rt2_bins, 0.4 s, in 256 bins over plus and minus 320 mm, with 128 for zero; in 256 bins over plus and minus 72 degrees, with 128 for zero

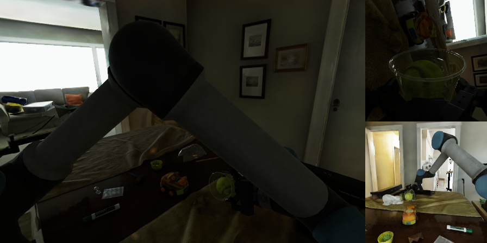R 609 -125 80, 9 95 -30, 27 26 93, 85. Camera 121 -455 477, 63 73 -26, 75 -66 -2

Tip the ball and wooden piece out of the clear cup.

0 128 128 128 128 128 128 0
